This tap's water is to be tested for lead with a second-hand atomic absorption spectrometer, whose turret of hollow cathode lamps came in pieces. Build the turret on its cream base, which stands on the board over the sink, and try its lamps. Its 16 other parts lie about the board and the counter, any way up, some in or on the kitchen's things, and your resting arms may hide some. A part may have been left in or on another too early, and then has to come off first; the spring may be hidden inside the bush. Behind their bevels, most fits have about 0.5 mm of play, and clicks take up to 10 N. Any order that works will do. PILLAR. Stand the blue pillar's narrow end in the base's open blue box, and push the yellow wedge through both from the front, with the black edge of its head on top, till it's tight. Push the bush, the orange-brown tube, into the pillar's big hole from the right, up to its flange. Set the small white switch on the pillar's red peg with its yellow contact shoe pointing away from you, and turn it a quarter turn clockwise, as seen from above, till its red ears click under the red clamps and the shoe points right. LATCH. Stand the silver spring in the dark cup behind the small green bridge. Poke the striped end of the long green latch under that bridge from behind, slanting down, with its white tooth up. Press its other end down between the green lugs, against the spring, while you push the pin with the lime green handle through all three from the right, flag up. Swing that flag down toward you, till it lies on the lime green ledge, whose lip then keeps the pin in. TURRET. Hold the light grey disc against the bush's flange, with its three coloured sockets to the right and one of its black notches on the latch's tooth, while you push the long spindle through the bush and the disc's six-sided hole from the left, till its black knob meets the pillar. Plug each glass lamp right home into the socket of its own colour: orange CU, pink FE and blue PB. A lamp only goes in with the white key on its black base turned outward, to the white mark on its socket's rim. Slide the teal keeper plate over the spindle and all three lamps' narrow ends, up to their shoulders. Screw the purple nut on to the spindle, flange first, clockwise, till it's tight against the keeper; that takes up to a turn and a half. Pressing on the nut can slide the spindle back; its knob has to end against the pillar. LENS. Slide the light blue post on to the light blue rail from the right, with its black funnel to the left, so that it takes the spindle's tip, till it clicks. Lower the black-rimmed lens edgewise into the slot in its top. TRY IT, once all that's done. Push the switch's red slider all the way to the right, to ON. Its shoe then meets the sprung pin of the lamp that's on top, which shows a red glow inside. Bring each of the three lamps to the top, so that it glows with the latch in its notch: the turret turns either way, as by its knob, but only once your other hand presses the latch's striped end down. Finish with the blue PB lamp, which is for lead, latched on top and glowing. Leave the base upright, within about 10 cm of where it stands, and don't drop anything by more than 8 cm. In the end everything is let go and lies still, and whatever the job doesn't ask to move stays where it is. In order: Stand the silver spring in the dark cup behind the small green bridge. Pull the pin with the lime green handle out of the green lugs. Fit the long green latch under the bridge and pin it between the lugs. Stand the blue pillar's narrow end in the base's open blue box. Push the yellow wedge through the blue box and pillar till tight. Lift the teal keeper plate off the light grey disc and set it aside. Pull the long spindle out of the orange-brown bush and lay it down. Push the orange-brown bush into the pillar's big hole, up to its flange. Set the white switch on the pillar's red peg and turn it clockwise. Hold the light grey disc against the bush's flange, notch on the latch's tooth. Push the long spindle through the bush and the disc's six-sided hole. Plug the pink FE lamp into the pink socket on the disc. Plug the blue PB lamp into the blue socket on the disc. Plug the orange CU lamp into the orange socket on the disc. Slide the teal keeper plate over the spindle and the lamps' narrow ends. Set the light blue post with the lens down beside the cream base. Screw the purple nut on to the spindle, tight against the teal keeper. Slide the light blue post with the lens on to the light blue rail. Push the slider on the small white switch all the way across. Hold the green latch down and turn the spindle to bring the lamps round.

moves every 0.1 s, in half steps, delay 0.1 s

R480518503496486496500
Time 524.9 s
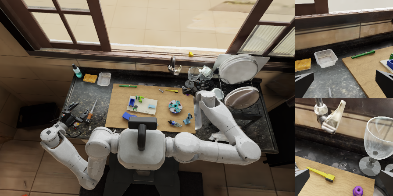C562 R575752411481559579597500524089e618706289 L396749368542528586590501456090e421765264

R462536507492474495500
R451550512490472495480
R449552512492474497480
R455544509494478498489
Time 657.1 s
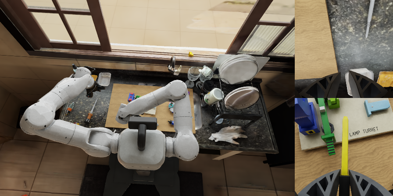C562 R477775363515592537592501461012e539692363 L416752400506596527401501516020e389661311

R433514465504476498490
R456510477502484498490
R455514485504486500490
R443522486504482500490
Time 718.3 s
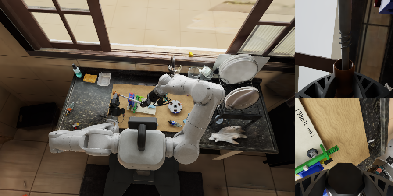C562 R493761376442579481463453420040e566657341 L447761400511478597515597520024e378735307

R516498495
R516498493
R516498493
R514496495
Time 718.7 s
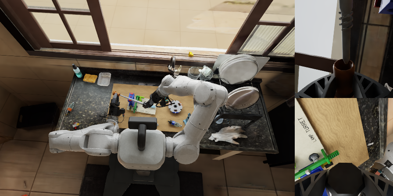C562 R496761375442579481463453420040e569656339 L447761400511478597515597520024e378735307

R514496495
R512496497
R512498497
R510498497
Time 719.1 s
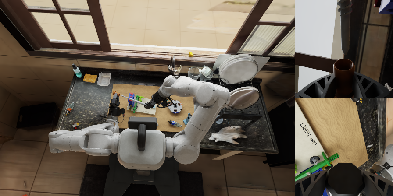C562 R499760374442579481463453420040e571656338 L447761400511478597515597520024e378735307

R504498498
hold
hold
hold
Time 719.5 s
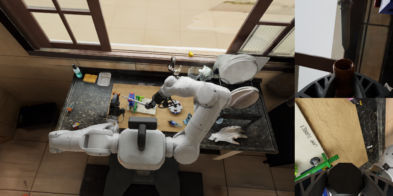C562 R500760373442579481463453420040e571655337 L447761400511478597515597520024e378734307

hold
L500500498497506514490
L502502498492512531490
L500500498493514537490
L500496498495514536490
L500498498495514536490
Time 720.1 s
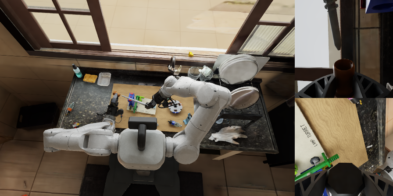C562 R500760373442579481463453420040e571655337 L447762400522486596497599515024e375725307

L498496498495514536490
L498496498495516536490
L500496498496516534490
L498498498498516534490
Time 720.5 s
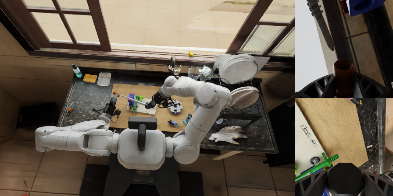C562 R500760373442579481463453420040e571655337 L447762399535497594473595513024e372713305

L500496498498518534490
L498496500500520534490
L498494500502520534490
L496496500502520534490
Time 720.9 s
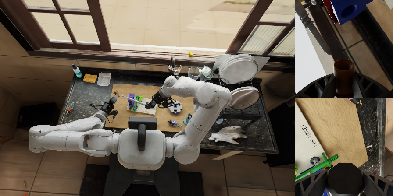C562 R500760373442579481463453420040e571655337 L448761399548508588453587518024e372703303

L496496498502520534490
L496498500504522534490
L496498500504522532490
L494498500504524530490
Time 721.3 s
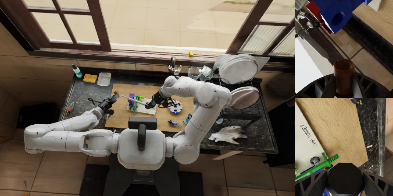C562 R500760373442579481463453420040e571655337 L449761398558519579438573528024e372695301

L496496500506524530490
L496496500508524529490e506472504
L496496500508526529490e506476506
R505494492504502498490 L496504496504520522490
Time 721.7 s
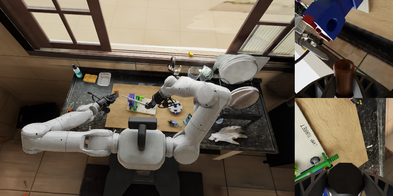C562 R500760373442579481463453420040e571655336 L449760398567529568431558544024e373690300

R509488481506502496490 L496502500503510512490
R510486475508502495490 L498504498503508508490
R510488475508502495490 L498504498503510508490
R510488475506502496490 L498502498501510510490
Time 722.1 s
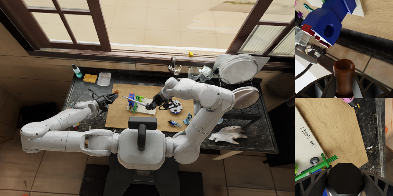C562 R501758370443581486460458418040e573652331 L448760397570533563430550552024e373688300

R510488475506504496490 L500502500501510510490
R507492485504502496490 L500500500502506506490
R497502484506502496490 L500500500502506504490
R489508481510504493490 L502502498502510506490
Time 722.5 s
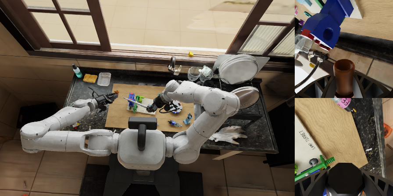C562 R502756366445583490458462418040e574649325 L448760397572536559431546556024e374688300

R482508473512502493490 L500502500503510510490
R482506475512502493490 L500500500503510510490
R484508473511502491490 L500500500505512508490
R489506481508500493490 L500500500502508506490
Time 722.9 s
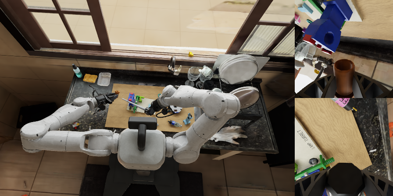C562 R499757362449586499453471417040e572646322 L448760397574540554433540563024e373689301

R487512487506500496490 L500502500502506506490
R481518493508502495490 L500502498502508506490
R479522487506500494490 L500502500502508506490
R479522487506500494490 L500502500502508506490
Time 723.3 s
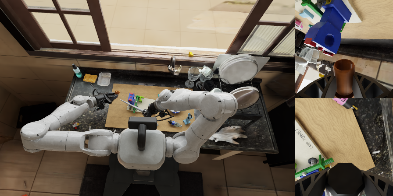C562 R496759360451587504451477416040e568644321 L448760397575542551435536567024e373690301

R479522487506500496490 L500502498502510506490
R481522485506500496490 L500502500502508506490
R481522487506500494490 L500502500502508506490
R487516491 L500502498500506504490
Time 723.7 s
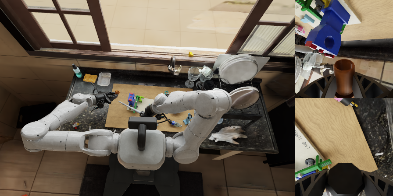C562 R492763359454588509450482415040e563644324 L448760397577544547438532572024e373691301

R487518493502500498490 L500502500500506504490
R484522497504502498490 L500502498502508504490
R481526493504500496490e459502519 L500502500502508504490
R481526493504500496490 L500504500502508506490
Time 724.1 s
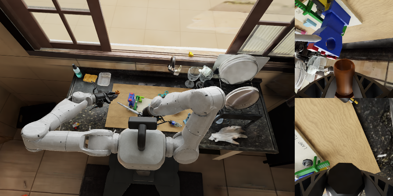C562 R488766358455589512449485416040e558644327 L448760396578546543441529576024e373692302

R484526495504500494490 L502502500502510506490
R482526495504500496490 L500502498502510504490
R480524499506500496490 L500502500502508504490
R488518497
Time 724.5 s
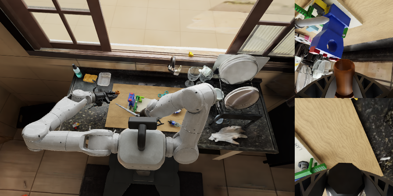C562 R485771358458590515447490416040e550645331 L448760396579548539446525580024e372694303

R488518499 L502502500502506504490
R486522503504502498490 L500504498502508504490
R482526501 L500502500502508504490
R482526497504500496490 L500502498502510504490
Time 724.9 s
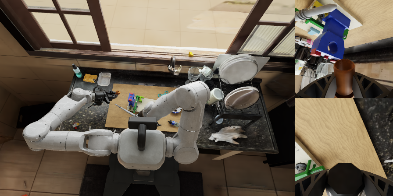C562 R482775358460590517446492416040e545647334 L448760396579549536449522583024e372696303

R482526501 L500500500502510504490
R482526499504500498490 L500502502502508504490
R482526501 L502502500504508504490
R488518499502500498490 L502500500502506504490
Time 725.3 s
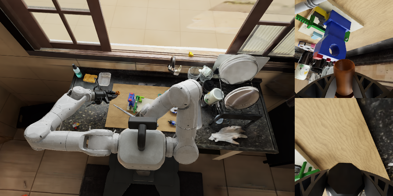C562 R478779358461590520446495416040e539650338 L448760396580551531454519587024e372699304

R488518503 L500500500502506504490
R486524503 L500498502502508504490
R486526503502500498490 L500500502502508502490
R488524503 L502498502504508502490
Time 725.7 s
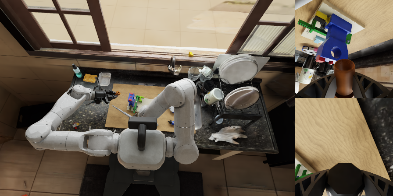C562 R476783359462590521445497416040e535654341 L448760395580553527459517589024e372702305

R488522501 L500500502504508502490
R488520501 L500498502502506502490
R490518503e500522522 L500500502502506502490
R492516505e506524524 L502500502502506502490
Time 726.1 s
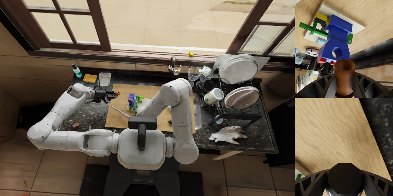C562 R474787359462590522445498416040e531657343 L448760395581554524463514592024e372705306

R490514501500500498490 L500500502502504502490
R490512501
R494510498 L500500502502502502490
R498510500e511518519 L500500500502508504490
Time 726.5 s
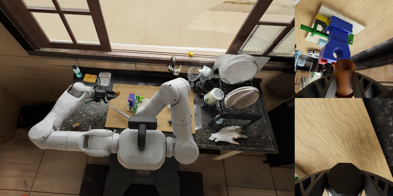C562 R472790360463590522445498416040e531660346 L448760395581555522466513593024e372707307

R498512500e516520521 L500498500502512504490
R498510498 L502496504504512502490
R498510500 L502498504506512502490
R498508502 L502498502504510504490
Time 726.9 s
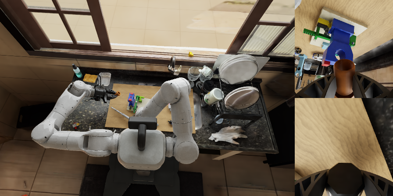C562 R472791359463590522445498416040e532663349 L448760395581557517473510596024e372712309

R500510500 L502498502504510504490
R500508500e513516515 L502498502504506502490e505524508
R502508500e515516515 L500498502502506500490
R498506500 L500504498500510502490
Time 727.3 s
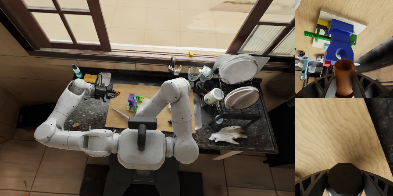C562 R472793360464591522445499416040e533665350 L448759395581558513479507597024e373717311

R498506500 L500504500502510502490
R500508500 L502498502504510502490
R500510500 L502500500504510502490
R500510500e507516512 L502500502504510502490
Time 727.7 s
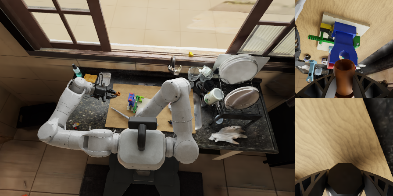C562 R472794359463590522445498416040e534666352 L448760395580559508486505599024e375721313

R500510502e509516513 L500502502504510504490
R500506500 L502500502502506502490
L502498500504518504490
L500502498508532505490
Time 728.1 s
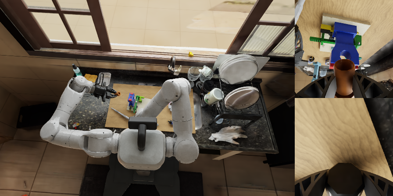C562 R472795359463590522445498416040e534668353 L448760394580560503494503600024e376723316

L504496506508520501490e512506533
L505496508504504500490e501490510
hold
hold
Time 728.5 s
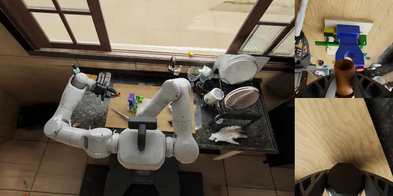C562 R472795360463590522445498416040e534668353 L449760395579561497505499600024e378725321

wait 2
R500502500
R500504500
R500502500500500500516
R498502500500500500516
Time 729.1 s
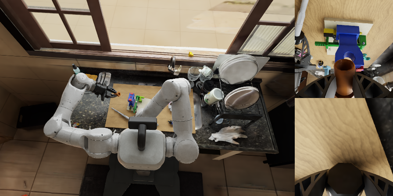C562 R472796360463590522445498416040e534669353 L448760395579562497505499600024e378725320

R500502498500500500513
R500500498
hold
hold
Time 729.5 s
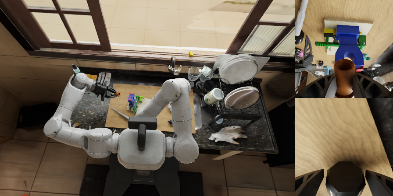C562 R472796360463590522445498416054e534668353 L448760395579562497505499600024e378725320

hold
R504490496
R510478493
R510472495 Le496482500
R508474495 Le494480500
R508474493 L498496500
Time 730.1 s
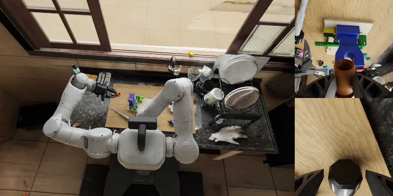C562 R474792359464591522445499416054e537665352 L449760395579562497505499600024e377724320

R508472493
R508470495
R506474496
R500480502495514508500
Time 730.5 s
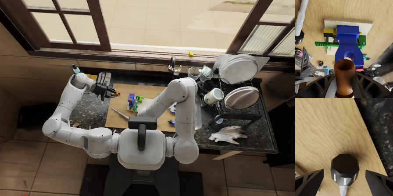C562 R476787357464591522445499416054e541662349 L448760395579562497505499600024e377723320

R496486506487526515500 Le496482500
R493486511483530517500 Le496482502
R493486511483532515500
R491484517483532515500
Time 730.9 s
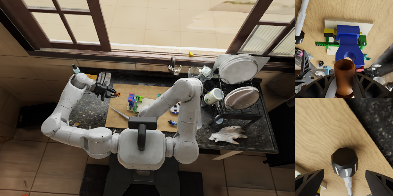C562 R476784358460589521432486428054e547662350 L448760395579562497505499600024e376721321

R489482519483530517500
R489480519483532517500
R489478519483532515500
R489478521481530515500e532508500
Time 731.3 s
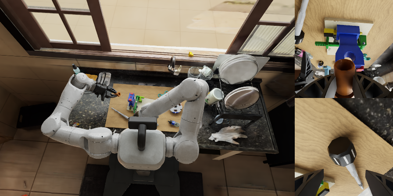C562 R474781361455587519420470448054e555665351 L449760395579562497505499600024e376720321

R490478525481530515500
R490476525483530515500 Le498486502
R488476523481530515500 Le498484502
R491484517489518511500
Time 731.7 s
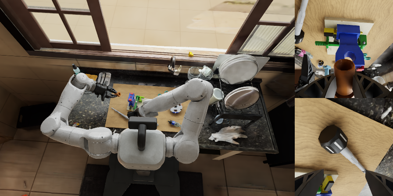C562 R473777365451585517415457471054e562667352 L449760394579562497505499600024e376719321

R491484519489516509500
R491480519485522511500
R491482519489518511500 L500504498
R493484519487518509500
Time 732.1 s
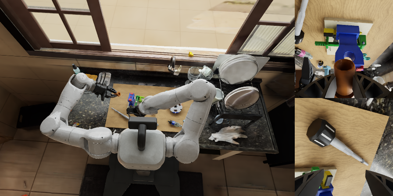C562 R471774368447583516415449488054e566670352 L448760395579562497505499600024e376719321

R491480521483522511500
R493482521489518509500
R493482519487518509500e510502497
R491480521483522511500e510502497
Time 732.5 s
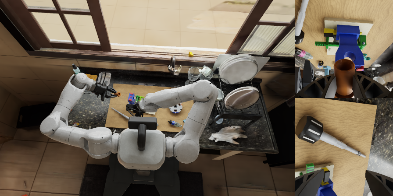C562 R470771371444582514418443505054e570672352 L448760395579562497505499600024e376718321

R494480523489518509500
R493480521489518509500 Le498488502
R491480521483522509500 Le498486502
R493482521487518509500
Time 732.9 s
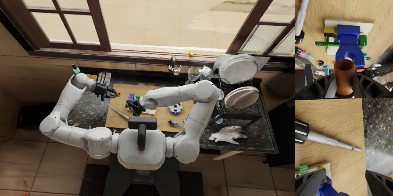C562 R469768374441580513423440522054e571672351 L449760394579562497505499600024e376718321

R493482521487518509500
R494480523481522509500
R494482523484518507500
R493482521487518509500
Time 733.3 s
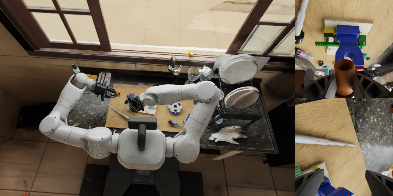C562 R467764378438578512431439540054e574675352 L448760395579562497505499600024e376717321

R491480521483522509500
R493482521484518507500
R493482521484516507500
R493480521481520509500
